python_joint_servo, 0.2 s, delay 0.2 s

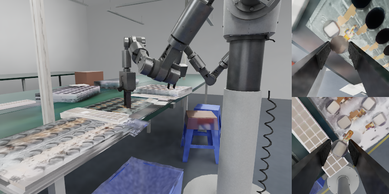R joints 129 -88 -98 -105 -13 127 39, 460 -353 84, 28 -26 -92, -68 -73 0, 38. L joints -127 -102 137 -77 -20 110 -98, 534 149 46, 1 0 -100, 72 -69 0, 39. Camera 30 966 266, 43 -88 -18, -90 -43 -1
right.servo_j([2.246, -1.537, -1.717, -1.825, -0.226, 2.215, 0.689])
right.gripper.move(0.038)
left.servo_j([-2.222, -1.780, 2.389, -1.346, -0.357, 1.924, -1.716])
left.gripper.move(0.039)

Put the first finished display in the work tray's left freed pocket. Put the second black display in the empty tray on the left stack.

right.servo_j([2.276, -1.637, -1.850, -1.745, -0.109, 2.108, 0.548])
right.gripper.move(0.034)
left.servo_j([-2.180, -1.651, 2.371, -1.612, -0.422, 2.072, -1.738])
left.gripper.move(0.034)
